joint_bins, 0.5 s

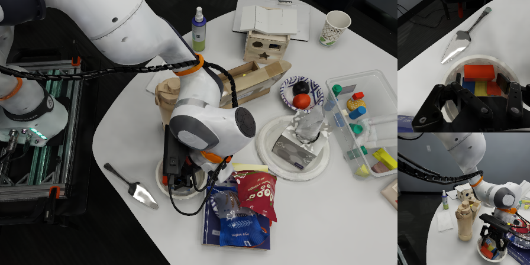R joints -3 31 -18 -118 -4 119 -15, 404 -204 66, -53 -2 -85, 5 100 -6, 72. Camera 468 -476 909, 3 43 -90, 100 -6 0

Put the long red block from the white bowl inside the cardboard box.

129 126 128 123 128 131 129 211
